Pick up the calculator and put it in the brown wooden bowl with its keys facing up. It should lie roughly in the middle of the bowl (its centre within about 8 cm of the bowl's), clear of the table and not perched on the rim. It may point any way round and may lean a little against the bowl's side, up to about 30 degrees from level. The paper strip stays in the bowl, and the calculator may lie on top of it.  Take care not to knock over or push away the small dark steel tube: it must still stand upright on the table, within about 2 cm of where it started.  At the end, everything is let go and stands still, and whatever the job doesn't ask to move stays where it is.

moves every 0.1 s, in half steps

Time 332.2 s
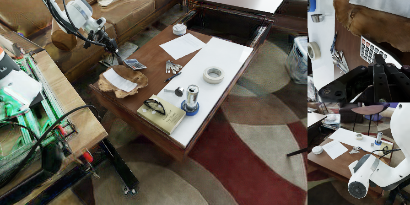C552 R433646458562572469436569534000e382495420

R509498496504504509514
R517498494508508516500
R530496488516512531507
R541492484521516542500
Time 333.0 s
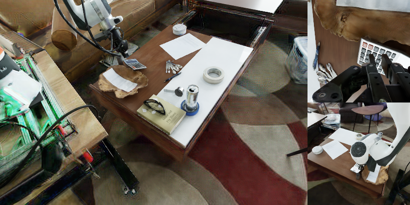C552 R444648454530592477424538553019e406488413

R534480481532522560511
R533482485532522560506
R536488489531522558508
R539492490533522558500
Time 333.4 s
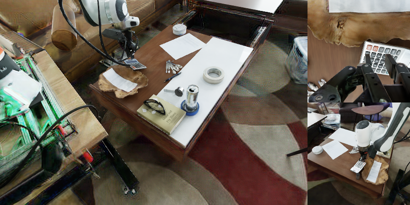C552 R451646451500599488425508565030e429486397

R540504496535522557500
R541516498535524559500
R546526501533524560500
R551530508533524560500
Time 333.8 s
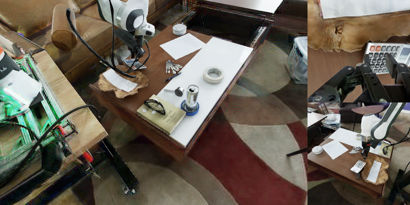C552 R457647446472596504434477572031e447493376

R555534515533524560500
R558536518535526559500
R552546526534524553500
R547554532531524550500e505660455
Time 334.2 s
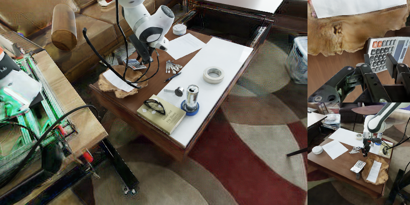C552 R462651445448583522452451573031e455511360

R534562539527520543500e487654491
R526566545521518536500
R519558545517514527500
R518552539511512520500
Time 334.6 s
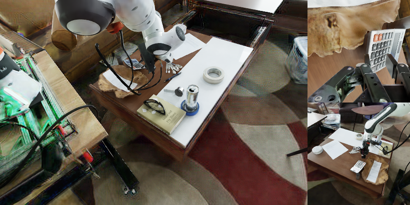C552 R463659449437570534467437570031e454527359

R519536528507508513500e472568536
R521520517504506507500e481540530
R523508509
R523502500
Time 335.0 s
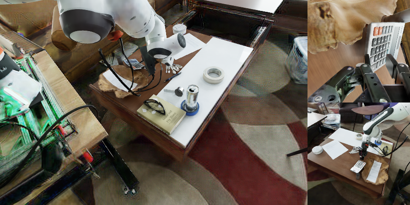C552 R464662453435566538472433569031e451534363

R521500495
R518502489
R514504490
R507504494
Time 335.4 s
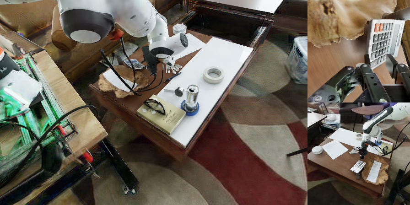C552 R466662452435566537472434569031e451534363

R502504500
hold
hold
hold
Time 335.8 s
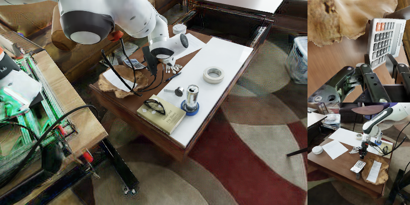C552 R466663452435566537472434569031e451535364

hold
hold
hold
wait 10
R483504498508494500511
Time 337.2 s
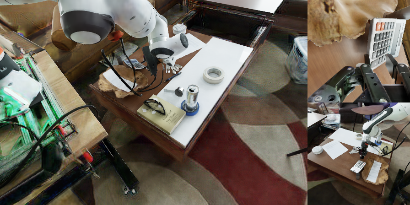C552 R466663452435566537472434569032e450535364

R467510500516488500511
R458520504516488500509
R457528509513492501500e489514515
R461528516508496500500e487512524
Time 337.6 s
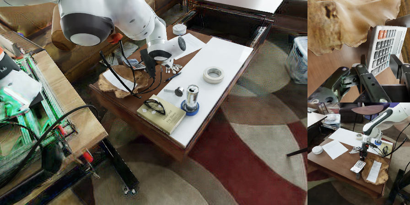C552 R461665452433564538470430564042e450536364

R468530520506498499500
R475528523
R480526526
R485524522e486504534
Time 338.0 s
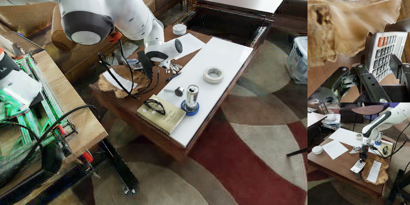C552 R457667454432562538470429563042e449537366

R488524517e484502535
R495522514500498494500
R500514510500498492500
R504508509500498494500
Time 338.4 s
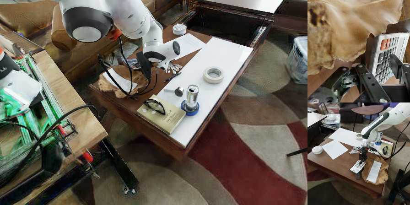C552 R455669456432562539470428563042e447538369

R505506505500498494500
R505506503
R503506503
R501506504
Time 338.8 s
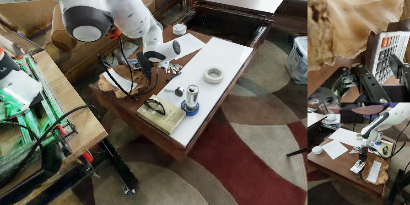C552 R456669456433563539469428563042e447537370

R499504504
R499502502
hold
hold
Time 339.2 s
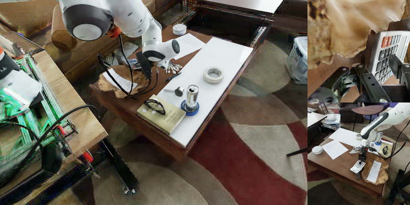C552 R456670456433564538468429563042e447537371

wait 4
R497498503496502507492
R495498503489502513492
R495498503489502513460
R497502505490502511465
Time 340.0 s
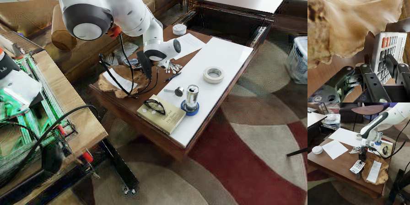C552 R456668456431563537470429564029e447537371

R497506505493504506468
R496516501493504504474
R495520497493504504476
R495520495492504502476
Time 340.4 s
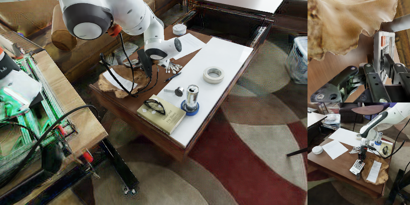C552 R456667457430562537471429564023e446537372

R495520495492504502477
R497520495492502502490
R497520495494502501490
R497522495494502501490
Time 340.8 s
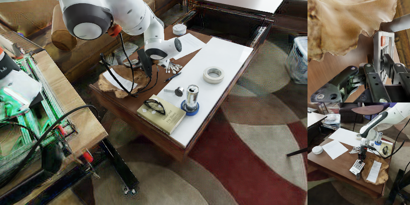C552 R456667457430561537471429564023e446538372

R497522495494502501490
R502514500494502501490
R509508502494502501490
R516494504500502494490e501480512
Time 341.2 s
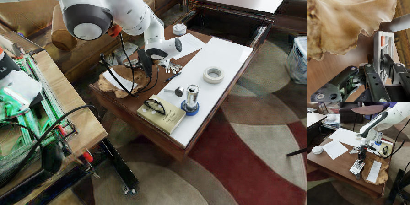C552 R456666457430561537472429564023e446537372

R524480506507500486490e514454505
R528464503515502478490
R526448498519502470490
R517436487523504469490
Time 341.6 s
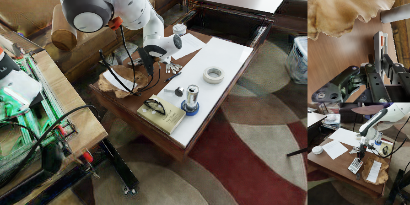C552 R461664460438566543465428559019e448532372

R507428478526504471480
R498432474525504477482
R491440473522500482484e531420443
R487454481516498488485e519442462
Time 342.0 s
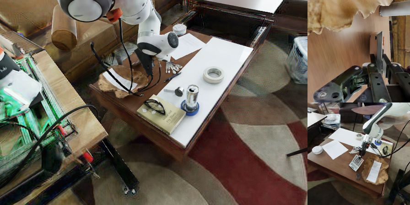C552 R463658458447567551458426553014e453522365

R485462491511498493486
R485468500505498497486
R489472505506498499490
R491474504506498499490
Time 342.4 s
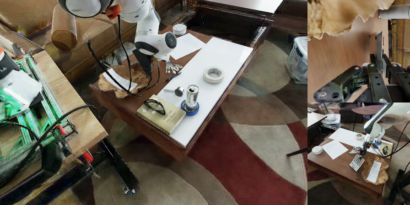C552 R462657457448568552456427552014e454519364

R493474506506498499490
R495476505
R497480505
R499488502
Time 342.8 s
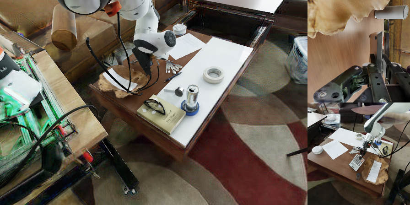C552 R461654457448567553455426550014e455517363

hold
hold
R500504502
R500504502
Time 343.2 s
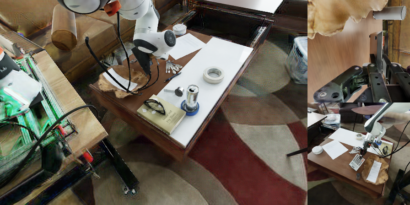C552 R461653457448567553455426550014e455516362

R503504503
R503504503
R503504503
R503504503
R503504503
R503504503
R503504503
R503504503
R500504502
R500504502
R499504502
R499504502
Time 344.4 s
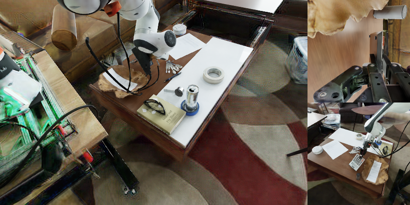C552 R462653457448567554456426550014e455517362

hold
hold
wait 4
R502482493
R503464489498498500490
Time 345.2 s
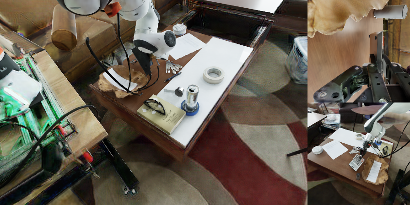C552 R462654458448567554455426550014e455516362

R505438478498496499490
R502414468
R486400444498494499490
R468398423496494501490
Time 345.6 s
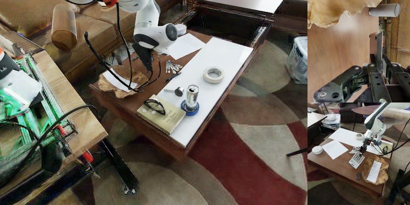C552 R463646456449568553453426549014e455510360

R444412401496494499490
R424430387496494499490
R406452381495492497490
R396466380497492497490
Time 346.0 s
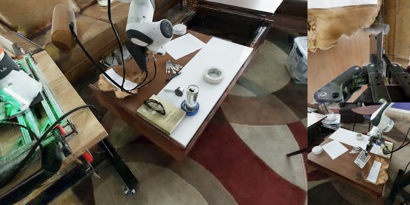C552 R456639444447568551452427549014e456498353

R393480386497492497490
R395488394497492495490
R405498408499494496490
R415506422499494496490
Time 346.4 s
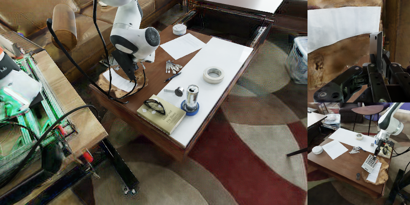C552 R442641431447570548449428548014e456495346

R435508440
R451508454
R471504468
R483498480
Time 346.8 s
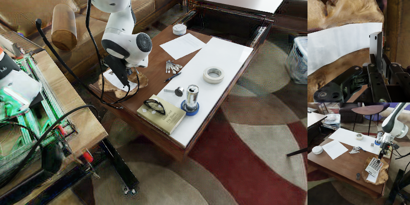C552 R435643425446570547448429548014e457495343

R490494486
R495492489
R495492489
R495492489
R496492491
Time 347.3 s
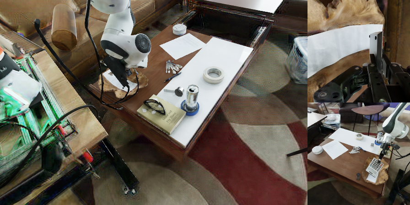C552 R434643424447570547448429547014e457495342

R498492492
R500492498
R500492502
R501492504
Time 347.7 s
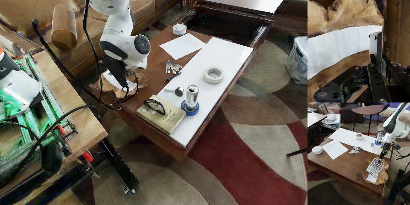C552 R434643423447570547448429547014e457495341

R500494502
hold
hold
hold
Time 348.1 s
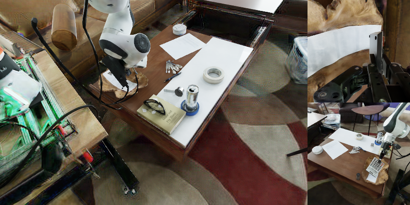C552 R434642424447570547448429547014e457494341

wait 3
R500516500
R500530500
R500540500
R500548500
R501550504
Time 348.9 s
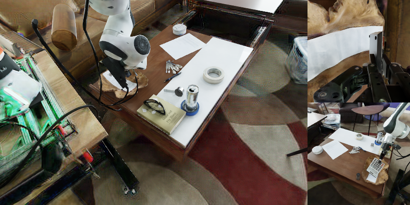C552 R434644423447570547448429548014e457496341

R501548506
R504552501501498498514
R507556496501498498509
R508566490500498498515
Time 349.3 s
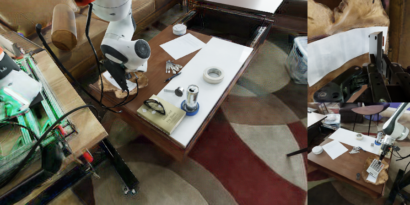C552 R434648422447570548449429548019e457499341

R507574488500498498514
R505582486500496498510
R501586489
R498582492502496500505
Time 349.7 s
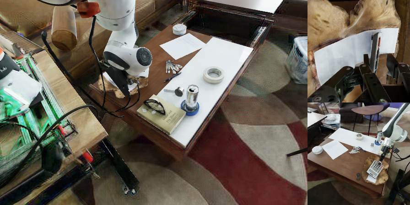C552 R435655420448571548449429549034e458505341

R495578495
R497558495
R500542494
R506528490502494500506
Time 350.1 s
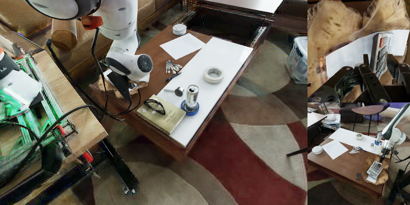C552 R436660419448571548449429549035e458510341

R511518487500494500506
R521498476500494500508
R529478466500494502500
R531444459500494502519
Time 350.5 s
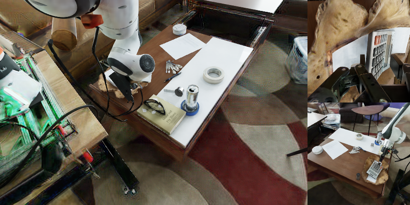C552 R439659417449571548448430549045e458508340

R531416457500494502516
R522404457501494504540
R513400462501496504533
R503420470499496504525
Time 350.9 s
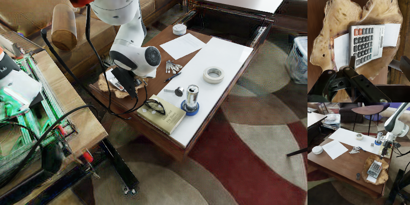C552 R445648413449571548446430547076e457497337

R497440478499498504516
R490464486497498505507
R488482493
R489492497500500506500
